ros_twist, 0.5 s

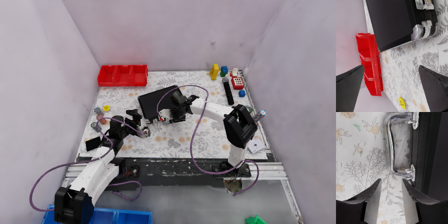R 301 -11 56, 10 41 -91, 93 28 23, 32. L 277 220 118, 73 -50 -47, -51 6 -86, 90. Camera -125 23 849, 51 2 -86, 0 -100 -3

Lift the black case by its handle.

right_twist: {linear: {x: 0.001, y: 0.018, z: -0.027}, angular: {x: 0.00, y: 0.00, z: 0.00}}
right_gripper: {position: 0.032}
left_twist: {linear: {x: 0.007, y: 0.009, z: 0.014}, angular: {x: -0.07, y: -0.01, z: -0.08}}
left_gripper: {position: 0.091}
